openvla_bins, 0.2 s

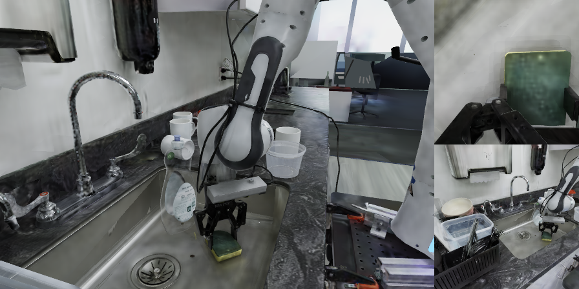R 14 250 718, 7 99 15, -91 12 -39, 57. Camera 487, 0 -94 -33

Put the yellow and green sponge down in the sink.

128 128 128 128 128 128 52
